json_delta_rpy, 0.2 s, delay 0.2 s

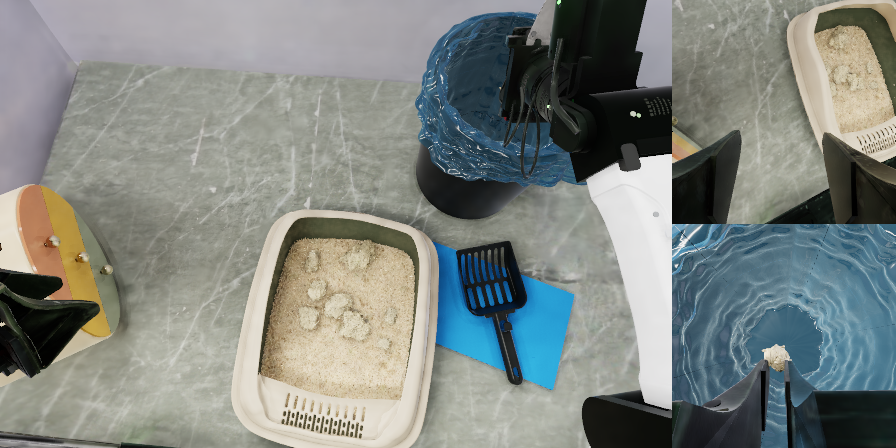R 540 -206 270, 77 3 -63, 6 -100 3, 13. L 227 281 308, 73 -47 -50, -38 -88 27, 59. Camera 156 -5 770, 34 3 -94, 8 -100 0

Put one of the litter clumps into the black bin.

{"right": {"position": {"x": -0.5, "y": 0.0, "z": -0.1}, "rotation": {"roll": 0.1, "pitch": -0.1, "yaw": -0.2}, "grip": 0.00}, "left": {"grip": 0.70}}
